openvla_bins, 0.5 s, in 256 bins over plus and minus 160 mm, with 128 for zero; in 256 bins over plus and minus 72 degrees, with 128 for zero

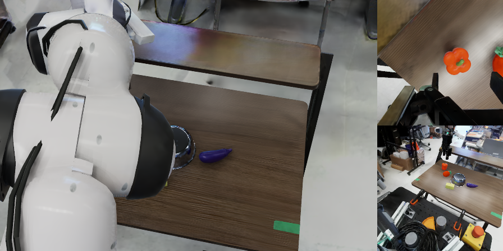R -188 -101 1092, 0 55 84, 59 67 -44, 68. Camera 975, 0 -55 -83

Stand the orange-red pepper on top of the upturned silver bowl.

127 153 164 128 128 128 195
